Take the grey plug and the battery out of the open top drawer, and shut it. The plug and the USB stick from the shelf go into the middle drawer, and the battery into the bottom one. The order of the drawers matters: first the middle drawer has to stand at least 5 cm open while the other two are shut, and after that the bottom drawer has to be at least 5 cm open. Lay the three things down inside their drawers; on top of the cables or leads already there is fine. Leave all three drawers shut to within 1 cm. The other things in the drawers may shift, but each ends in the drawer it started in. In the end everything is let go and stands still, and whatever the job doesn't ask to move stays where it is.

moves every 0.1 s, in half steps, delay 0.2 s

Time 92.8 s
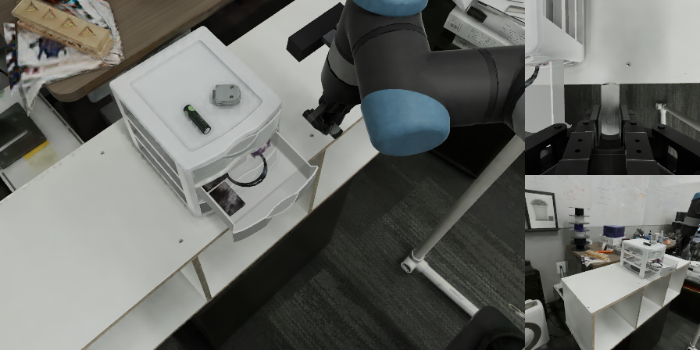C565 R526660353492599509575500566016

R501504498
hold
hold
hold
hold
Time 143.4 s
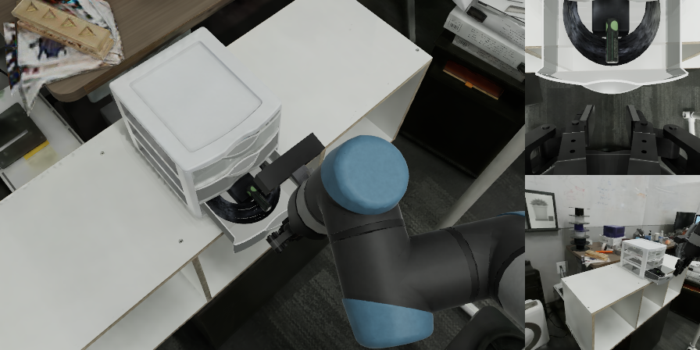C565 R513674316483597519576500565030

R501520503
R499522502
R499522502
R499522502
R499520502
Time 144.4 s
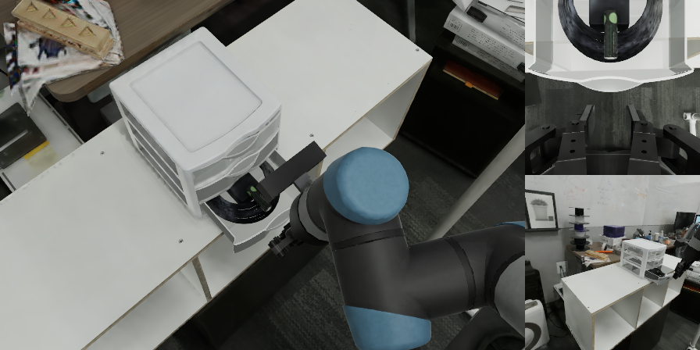C565 R513679316483597519576500565030

R496508503
R495506504
R495506504
R494504506
R493504508
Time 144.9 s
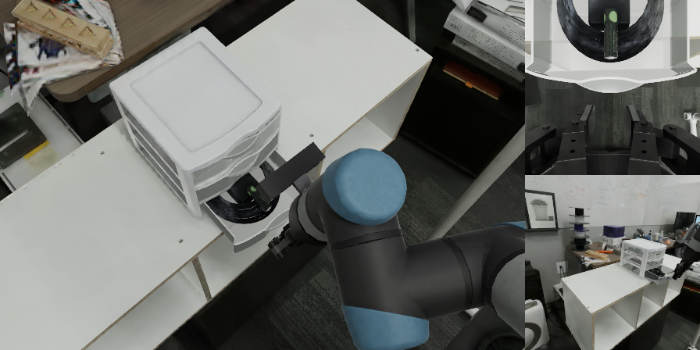C565 R513680316483597519576500565030

R492502509
R492502509
R492502509
R492502509
R493502508
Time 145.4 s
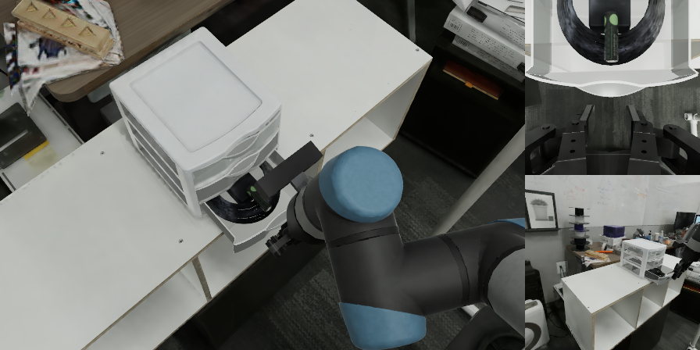C565 R512680317483597519576500565030

R496502507
R497502505
R498500503
hold
hold
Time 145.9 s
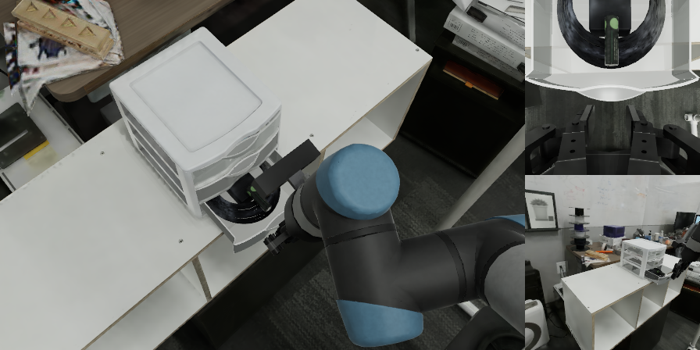C565 R512680317483597519576500565030

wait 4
R483502522507500504500
R442504571519500515500
R404504614531500527500
R392504623534500529500
R413502598527500525500
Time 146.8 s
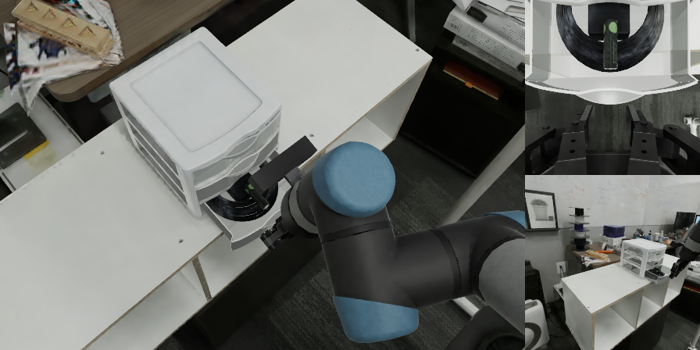C565 R509680321481596522576500565030

R441500563519500515500
R467500534510500510500
R481500517506500506500
R491498509
R495498504
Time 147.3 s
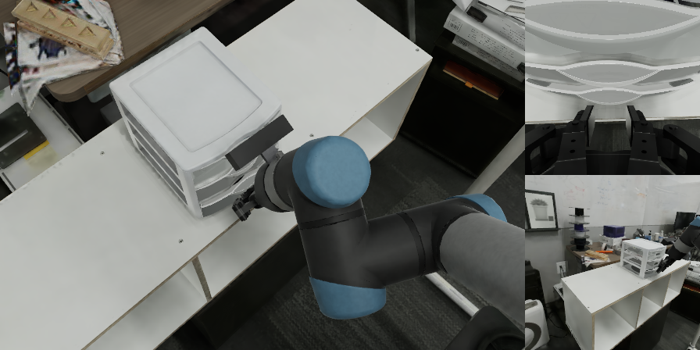C565 R498681334472590533576500565030

R496498503
hold
hold
hold
hold
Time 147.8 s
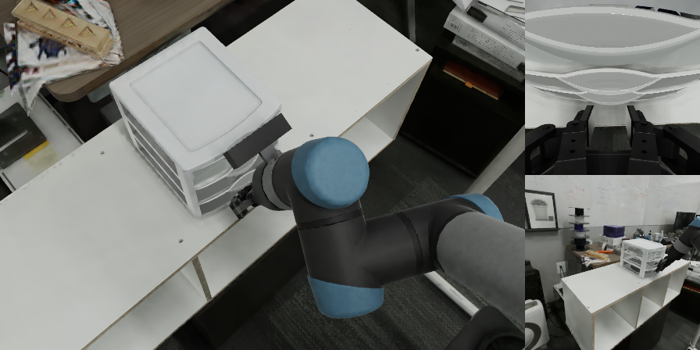C565 R497681335470589534576500565030

R506490494500500500540
R511480488500500500540
R517472482500500500540
R522466478500500500540
R524464474498500499540
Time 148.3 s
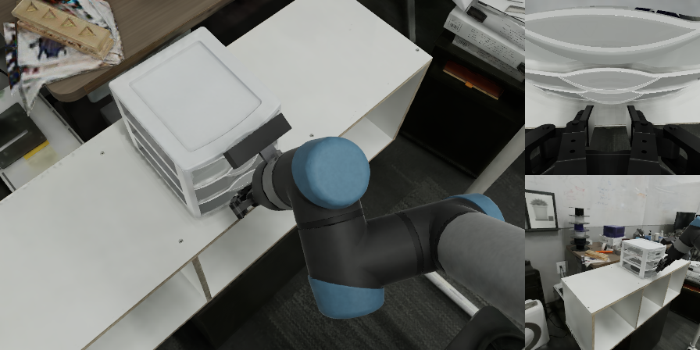C565 R497680334470589535576500565037

R524466474498500499527
R524466474498500499515
R526466474498500499515
R526466474
R526466474
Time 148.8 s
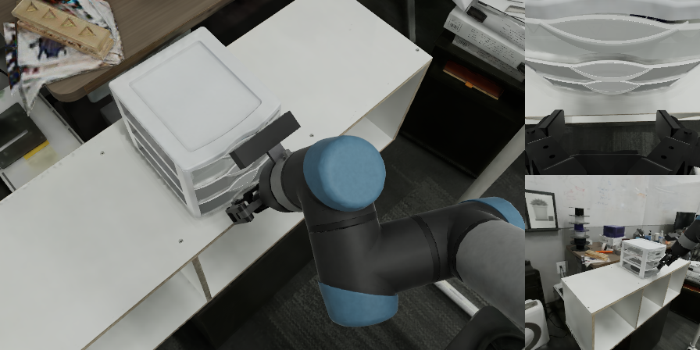C565 R499674331470589535576500566084

R526466474
R526466474
R522476478
R516486484
R511494488
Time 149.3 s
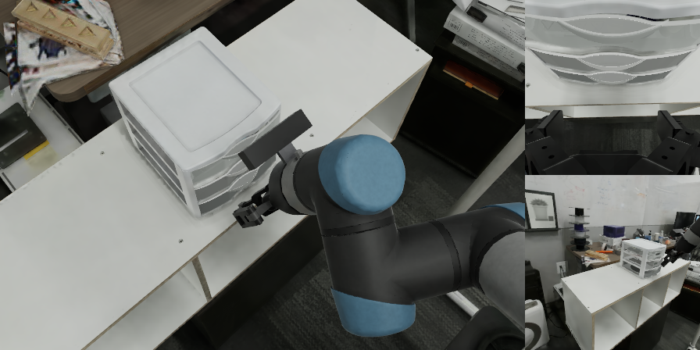C565 R502668328470589535575500566085

R509500491
R507502495
R507504495
R505504496
R504502497
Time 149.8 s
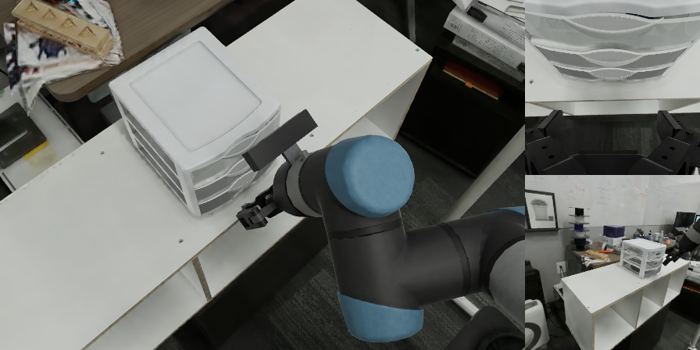C565 R503667327470589534575500566085

hold
hold
hold
hold
hold
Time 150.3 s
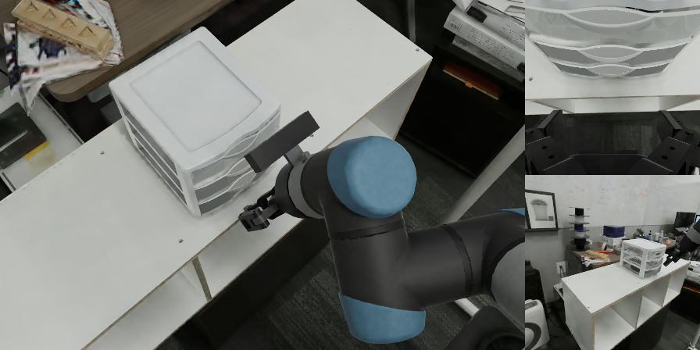C565 R504667326470589534576500565085

hold
hold
hold
hold
hold
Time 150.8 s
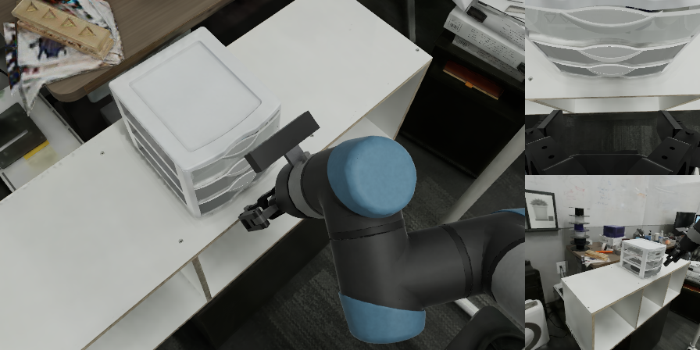C565 R504667326470589534576500565085

hold
hold
hold
hold
hold
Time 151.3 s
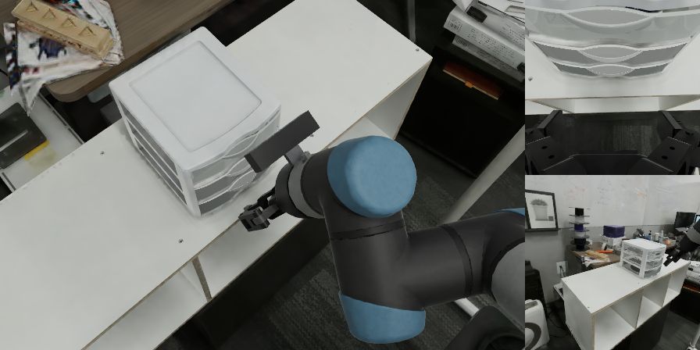C565 R504667326470589534576500565085

done
